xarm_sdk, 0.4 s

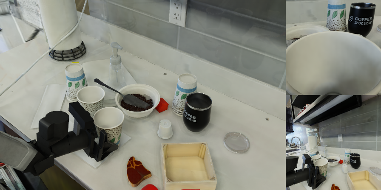R 339 30 24, 97 -6 -25, -6 -100 -1, 65. Camera 41 -487 696, 50 59 -64, 77 -64 0
arm.set_servo_cartesian([339.3, 30.0, 24.2, -178.7, -75.4, -4.7])
arm.set_gripper_position(749)

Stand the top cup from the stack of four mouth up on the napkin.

arm.set_servo_cartesian([342.9, 36.1, 22.4, -181.3, -77.3, 0.5])
arm.set_gripper_position(730)
